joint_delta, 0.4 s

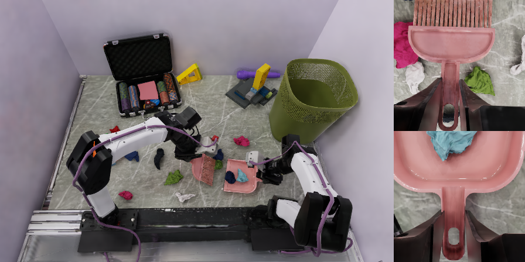R joints -10 62 32 -59 -26 -88, 148 -286 50, 10 44 -90, 98 -21 0, 26. L joints -48 99 76 -50 21 49, 213 10 111, -9 -45 -89, -98 18 1, 22. Camera -180 9 947, 52 -3 -85, -2 -100 3

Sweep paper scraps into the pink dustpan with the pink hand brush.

R502504496505508503474 L428576605505503443478
